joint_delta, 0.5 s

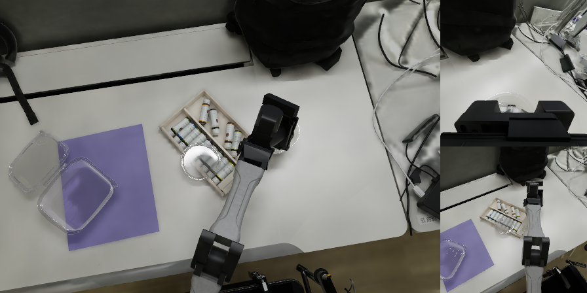R joints -32 170 157 -26 21 -5, 546 -414 47, 42 -68 -60, -67 -68 30, 23. Camera 251 -164 1089, 27 -5 -96, -18 -98 0

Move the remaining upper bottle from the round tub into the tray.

R504471467567497497494
